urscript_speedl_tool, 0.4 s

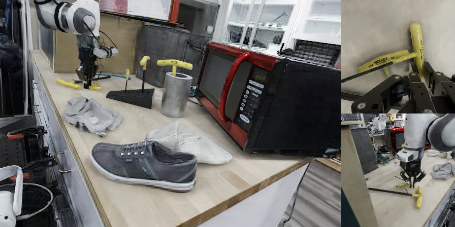R -327 291 904, 0 100 3, -23 3 -97, 15. Camera 306, 6 37 93, 99 -17 0

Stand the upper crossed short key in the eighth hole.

speedl(in_tool([0.011, 0.023, 0.000, 0.00, 0.01, 0.53]), a=5)
rq_move(210)
